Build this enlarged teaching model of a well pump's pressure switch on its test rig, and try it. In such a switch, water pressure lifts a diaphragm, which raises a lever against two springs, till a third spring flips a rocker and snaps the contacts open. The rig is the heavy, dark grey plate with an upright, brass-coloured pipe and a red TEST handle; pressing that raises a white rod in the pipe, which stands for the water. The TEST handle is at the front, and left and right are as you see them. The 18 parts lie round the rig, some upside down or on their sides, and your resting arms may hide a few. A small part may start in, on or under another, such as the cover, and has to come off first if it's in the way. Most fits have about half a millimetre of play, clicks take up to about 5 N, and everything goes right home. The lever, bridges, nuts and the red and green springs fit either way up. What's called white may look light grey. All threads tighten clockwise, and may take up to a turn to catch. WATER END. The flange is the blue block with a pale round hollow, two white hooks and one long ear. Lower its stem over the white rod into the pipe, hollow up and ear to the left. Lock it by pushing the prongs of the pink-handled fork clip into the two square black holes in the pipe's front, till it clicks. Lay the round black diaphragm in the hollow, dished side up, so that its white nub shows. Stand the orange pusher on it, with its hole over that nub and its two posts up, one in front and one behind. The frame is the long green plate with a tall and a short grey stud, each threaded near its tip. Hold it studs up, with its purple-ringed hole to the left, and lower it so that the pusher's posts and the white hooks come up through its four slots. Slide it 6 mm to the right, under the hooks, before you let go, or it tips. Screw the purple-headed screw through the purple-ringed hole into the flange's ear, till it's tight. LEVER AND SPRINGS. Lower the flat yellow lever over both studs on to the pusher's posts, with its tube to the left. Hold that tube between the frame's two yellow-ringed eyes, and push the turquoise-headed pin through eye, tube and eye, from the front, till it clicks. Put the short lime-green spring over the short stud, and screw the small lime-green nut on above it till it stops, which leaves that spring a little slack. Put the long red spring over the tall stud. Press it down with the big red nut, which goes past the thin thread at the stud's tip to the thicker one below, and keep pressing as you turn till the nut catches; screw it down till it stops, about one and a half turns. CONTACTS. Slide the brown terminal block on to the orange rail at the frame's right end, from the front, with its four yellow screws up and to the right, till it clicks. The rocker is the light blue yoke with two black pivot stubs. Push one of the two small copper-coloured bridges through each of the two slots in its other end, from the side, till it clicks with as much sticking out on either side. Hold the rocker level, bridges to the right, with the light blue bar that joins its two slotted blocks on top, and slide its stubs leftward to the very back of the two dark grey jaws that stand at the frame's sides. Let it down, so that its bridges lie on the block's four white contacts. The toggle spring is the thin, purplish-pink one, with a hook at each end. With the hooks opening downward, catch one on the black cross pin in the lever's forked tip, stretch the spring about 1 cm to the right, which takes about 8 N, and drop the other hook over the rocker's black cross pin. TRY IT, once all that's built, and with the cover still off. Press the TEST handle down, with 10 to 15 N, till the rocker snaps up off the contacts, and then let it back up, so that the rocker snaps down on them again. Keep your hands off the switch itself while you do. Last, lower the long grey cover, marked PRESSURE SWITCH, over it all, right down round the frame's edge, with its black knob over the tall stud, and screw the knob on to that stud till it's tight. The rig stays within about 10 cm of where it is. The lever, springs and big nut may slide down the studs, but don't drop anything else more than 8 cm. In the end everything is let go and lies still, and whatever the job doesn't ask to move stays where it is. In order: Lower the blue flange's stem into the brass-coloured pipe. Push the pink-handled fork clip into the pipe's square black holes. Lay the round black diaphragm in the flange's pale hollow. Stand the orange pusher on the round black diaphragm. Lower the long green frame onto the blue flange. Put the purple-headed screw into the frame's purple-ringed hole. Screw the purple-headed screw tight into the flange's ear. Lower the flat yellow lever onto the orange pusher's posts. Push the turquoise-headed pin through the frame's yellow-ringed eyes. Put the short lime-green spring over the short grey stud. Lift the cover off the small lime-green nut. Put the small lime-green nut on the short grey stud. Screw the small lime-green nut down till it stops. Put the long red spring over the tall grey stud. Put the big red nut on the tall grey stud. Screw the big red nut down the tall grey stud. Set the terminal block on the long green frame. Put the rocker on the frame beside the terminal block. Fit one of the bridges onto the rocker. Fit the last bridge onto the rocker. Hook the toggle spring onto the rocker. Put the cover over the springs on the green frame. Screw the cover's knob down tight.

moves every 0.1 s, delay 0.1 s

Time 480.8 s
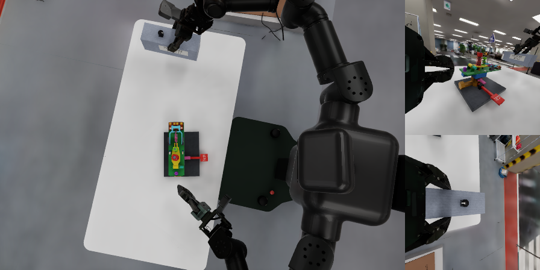C584 R464755385447584511521500598078e573676370 L473769223430529565533594493000e547690125

R498452465503487503490
R499455464504486502490
R499459459504484502490
R499461456504484502490
R500470461504486501490
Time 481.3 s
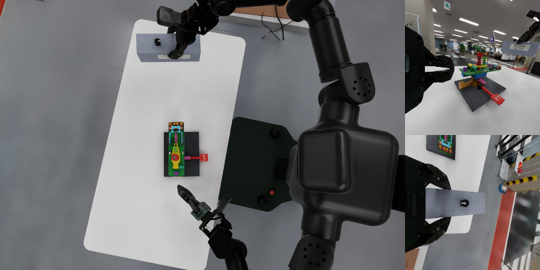C584 R465731364444583501493494600078e576668371 L473769223430529565533594493000e547690125

R499476465504487501490
R500480467503488501490
R498486479502493501490
R499488479502493501490
R501487472503490500490
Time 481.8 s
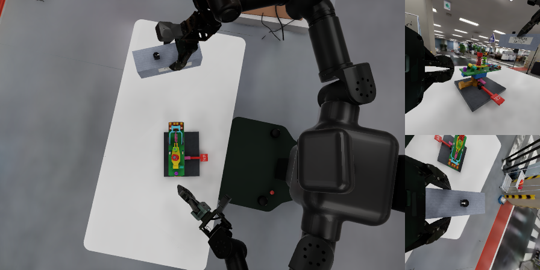C584 R465722349444582494474489596078e575663370 L473769223430529565533594493000e547690125

R500484464503487500490e493485495
R498488479502492501490e496488496
R500492481503493501490
R501493472503490500490
R501490464503488499490
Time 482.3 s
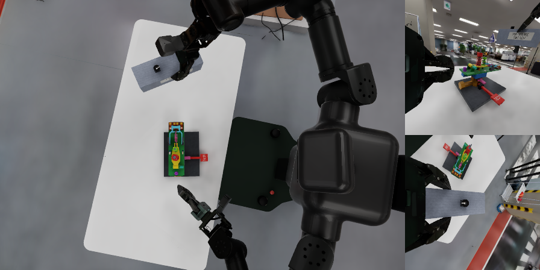C584 R466718337445583489461486591078e573659368 L473769223430529565533594493000e547690125

R501491466503488500490
R500491464503487500490
R500493466503487500490
R500494467502487500490
R501496466502487499490e490487490
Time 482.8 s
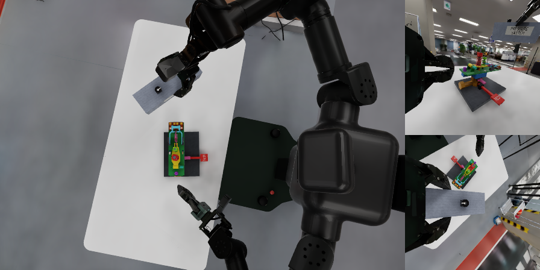C584 R467714317450584480439482577078e566655364 L473769223430529565533594493000e547690125

R501497468502488499490e490487490
R501499469502488499490
R501501467502487499490
R502500470502488499490
R502501471501488499490
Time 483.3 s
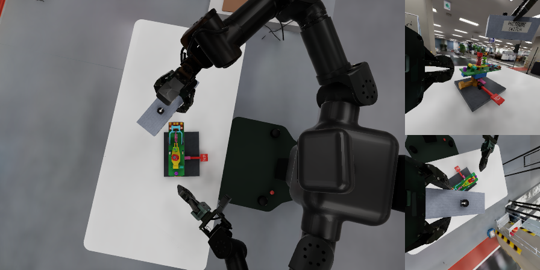C584 R468714301457586472424482562078e561651359 L473769223430529565533594493000e547690125

R501503467500486498490
R501503473501489498490
R500504475500489498490
R500505469499486498490
R501506477500489498490
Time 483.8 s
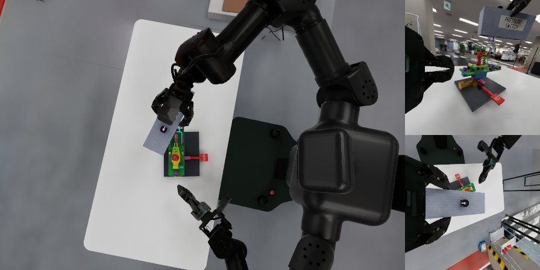C584 R470716284469588463410485541078e554649353 L473769223430529565533594493000e547690125

R501508477500489497490
R500510471498485497490
R501508480499490498490
R500510485499491497490
R500511476497486495490
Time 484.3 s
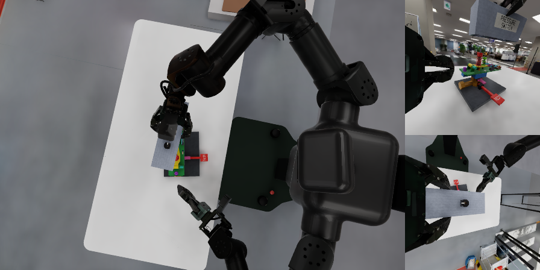C584 R471720272483588456402491520078e548651347 L473769223430529565533594493000e547690125

R501519476496485493490
R500520481496486493490
R499524491498492496490
R498527497
R499528501
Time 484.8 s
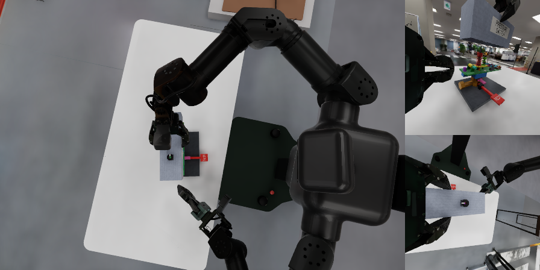C584 R472728262501586449400500498078e541657340 L473769223430529565533594493000e547690125

R500528500
R500516500
R500514500
R498515500
R500518500
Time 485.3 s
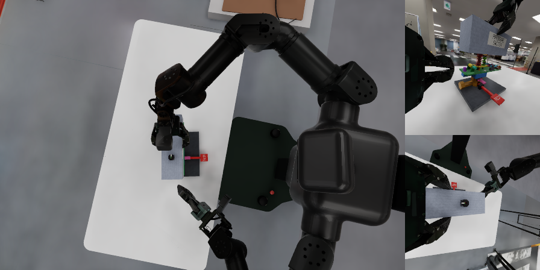C584 R472739262501586449400500498078e540662340 L473769223430529565533594493000e547690125

R500510500
R499508500
R498508500e499499498
R499509500e499499498
R499507501
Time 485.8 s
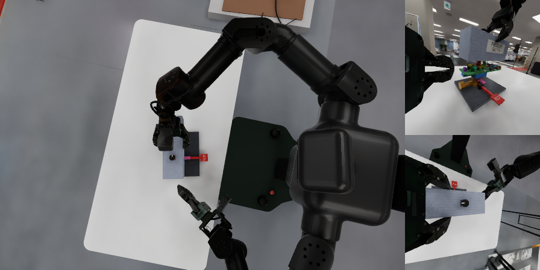C584 R472745262501586449400501498078e540665340 L473769223430529565533594493000e547690125

R499506500
R499507500
R499507500
R499504500
hold
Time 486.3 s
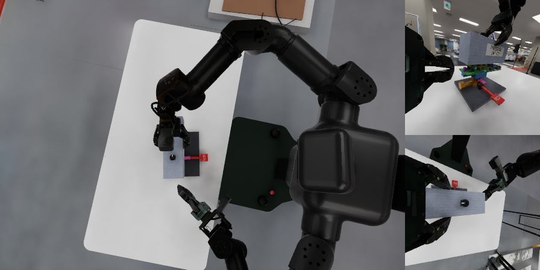C584 R472749262501586449400500498078e539666339 L473769223430529565533594493000e547690125

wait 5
R500501501
R500501502
R500504501
R500507502
R501509501
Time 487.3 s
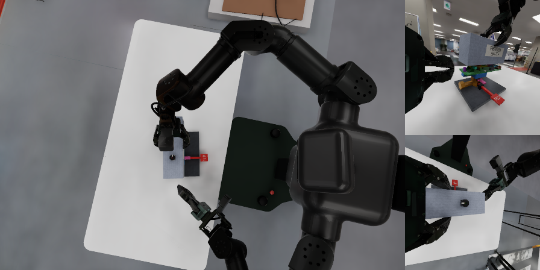C584 R472749262501586449400500498078e539666339 L473769223430529565533594493000e547690125

R501509500
R501506500
R501506501
R500507501
R501507501
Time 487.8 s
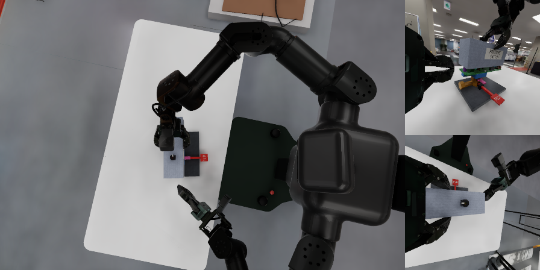C584 R472753262501586449400500498078e539668339 L473769223430529565533594493000e547690125

R501507500
R500508500
R501507500
R501507500
R500507500
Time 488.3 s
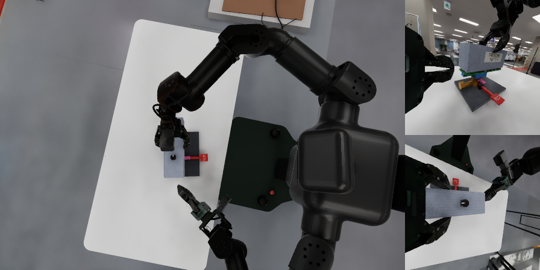C584 R472756263501586449400500498078e539670339 L473769223430529565533594493000e547690125

R501507501
R501505501
R501505500
R500505500
R501505500
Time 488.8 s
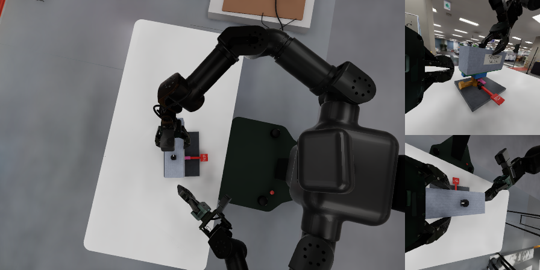C584 R472759263501586449400500498078e538671338 L473769223430529565533594493000e547690125

R500500500
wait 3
R500502500
R500503500499500500490
R500504501
R501506501498500500490
R501504501
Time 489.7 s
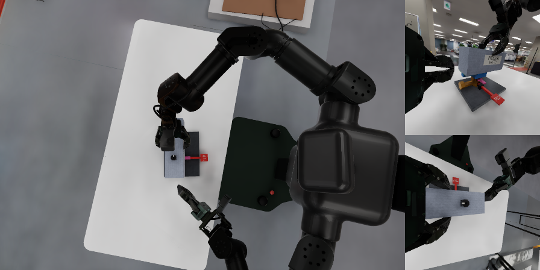C584 R472759262501585448400500498078e538672338 L473769223430529565533594493000e547690125

R501504501
R500500500
hold
hold
hold
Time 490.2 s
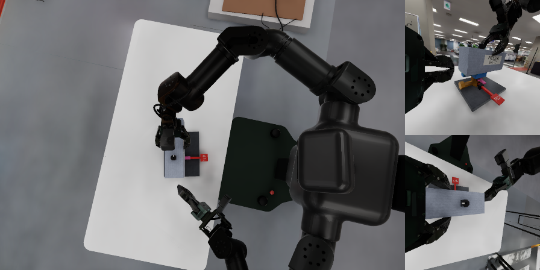C584 R472759262501585447400500498078e539672339 L473769223430529565533594493000e547690125

hold
R500500500500500500516 L500500500500500500530
R500500500500500500516 L500500500500500500530
R500500500500500500514 L500500500500500500524
R500500500500500500508 L500500500500500500510
hold
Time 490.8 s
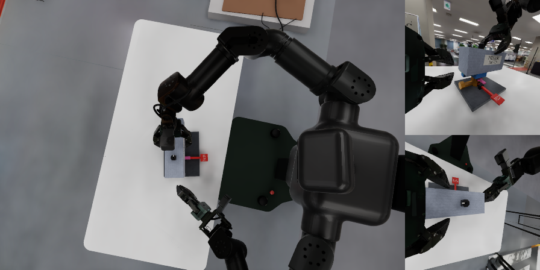C584 R472759262501585447400500498093e539672339 L473769223430529565533594493028e547689125

hold
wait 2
R501486509 L500478503498499493500
R501471519 L500455505495498487500
R502471528499504500500 L495444511497498490500
R507481531498507499500 L496454513498498491500
